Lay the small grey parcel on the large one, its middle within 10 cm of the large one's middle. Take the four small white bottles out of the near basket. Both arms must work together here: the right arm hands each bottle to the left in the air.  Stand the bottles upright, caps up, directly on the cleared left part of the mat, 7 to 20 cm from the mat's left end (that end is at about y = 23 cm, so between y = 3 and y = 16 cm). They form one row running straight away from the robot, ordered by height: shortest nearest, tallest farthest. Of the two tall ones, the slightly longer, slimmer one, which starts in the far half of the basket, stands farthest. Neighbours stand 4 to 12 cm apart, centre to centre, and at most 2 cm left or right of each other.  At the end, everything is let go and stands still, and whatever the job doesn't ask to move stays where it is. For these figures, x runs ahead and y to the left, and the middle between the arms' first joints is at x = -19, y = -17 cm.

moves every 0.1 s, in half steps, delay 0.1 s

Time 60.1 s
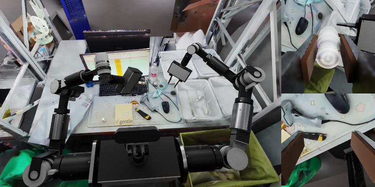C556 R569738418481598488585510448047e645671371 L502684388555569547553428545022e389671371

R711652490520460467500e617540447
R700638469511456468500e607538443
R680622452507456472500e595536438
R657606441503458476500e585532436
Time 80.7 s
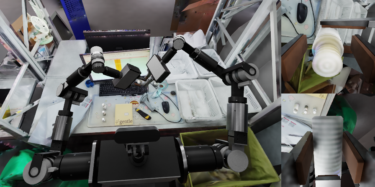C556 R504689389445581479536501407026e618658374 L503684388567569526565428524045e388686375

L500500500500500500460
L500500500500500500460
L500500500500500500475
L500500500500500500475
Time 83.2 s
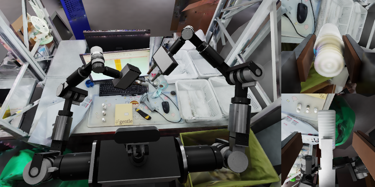C556 R512677392445581480535500406050e619653371 L501686390566571526566429525026e385689375

L382672637492486536490e436572507
L323742654486486549490e416596502
L386650583491492532490e448560500
L365668560484494533490e446564494
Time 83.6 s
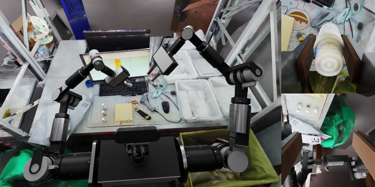C556 R512677392445581480535500406050e619653371 L474723415541587526580452535026e373703376

L275768564471496555490e417600482
L359664528480496533490e451562486
L372638500481500529490e457554484
L326680486472502537490e443568475
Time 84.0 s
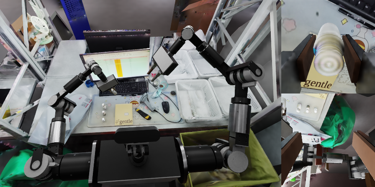C556 R512677392445581480535500406050e619653371 L436767423511599510590486541026e362717373

L377626478477500525490e459548480
L455544488492500510490e486516493
L494506500
hold
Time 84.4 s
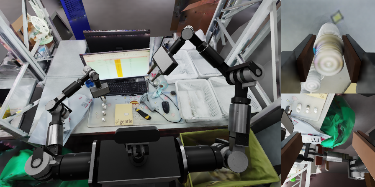C556 R512677392445581480535500406050e619653371 L421783421500600500591500542026e356724370

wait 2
L500512500
L500524500
L500524498
L500516498
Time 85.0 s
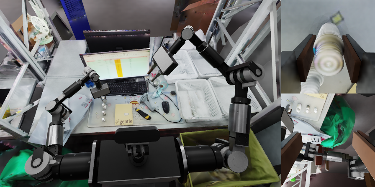C556 R512677392445581480535500406050e619653371 L421786421500600500591500542026e356725370

L500510500
L500504500500502500517
L500502500500502500517
L500500500500500500510
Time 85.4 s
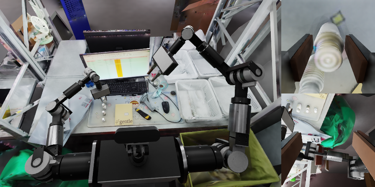C556 R512677392445581480535500406050e619653371 L421787421500600500591500542044e356726370

hold
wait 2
L500458500
L500418500
L500406496
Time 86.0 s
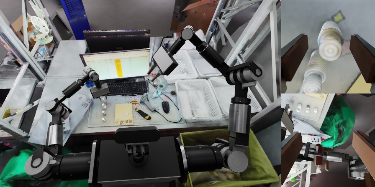C556 R512677392445581480535500406050e619653371 L420779420499600500591500542044e356722371

L500406490
L503408484
L503410476
L501410474
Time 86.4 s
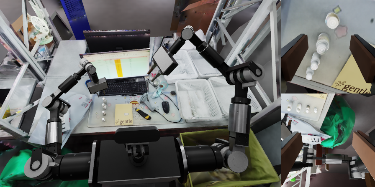C556 R512677392445581480535500406050e619653371 L421759416499600500591500542044e356711372

L501410476
L503450488
L502488500
hold
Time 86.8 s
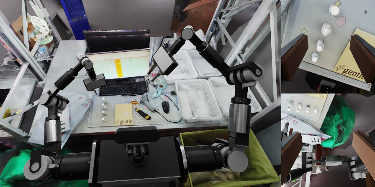C556 R512677392445581480535500406050e619653371 L421747413500600500591500542044e356705372

hold
hold
hold
hold
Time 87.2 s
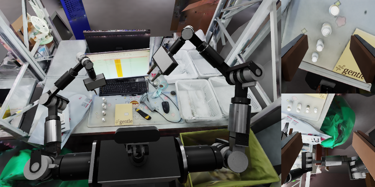C556 R512677392445581480535500406050e619653371 L421747413500600500591500542044e356705372

hold
hold
hold
hold
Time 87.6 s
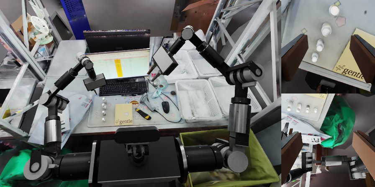C556 R512677392445581480535500406050e619653371 L421747413500600500591500542044e356705372

hold
hold
hold
hold
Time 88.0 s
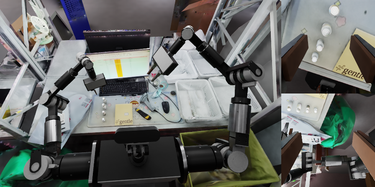C556 R512677392445581480535500406050e619653371 L421747413500600500591500542044e356705372

done
